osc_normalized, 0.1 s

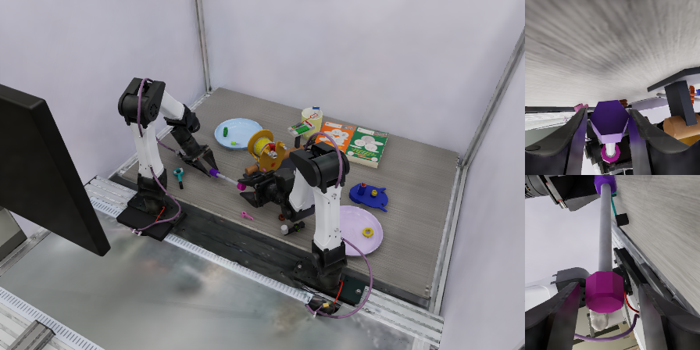R 167 59 84, 33 90 -29, -21 -22 -95, 44. L 222 225 38, 2 -54 -84, 94 -28 20, 27. Camera -623 -412 1006, 65 33 -69, 45 -89 0

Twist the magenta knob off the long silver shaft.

[0.003, -0.001, 0.000, 0.000, 0.000, 0.000, 0.02, 0.000, 0.000, 0.000, 0.000, 0.000, 0.000, 1.00]
